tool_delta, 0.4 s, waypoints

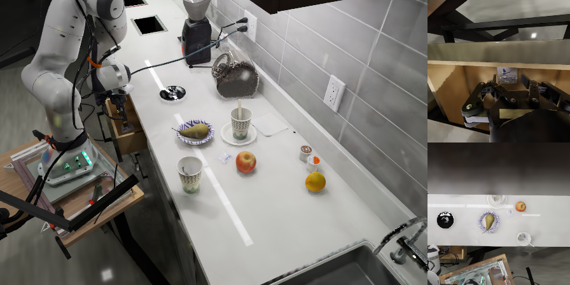R -444 1008 1217, 9 98 -19, -39 20 90, 70. Camera 876, 0 68 73, 100 0 0

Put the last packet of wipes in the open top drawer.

R500466348500501500499
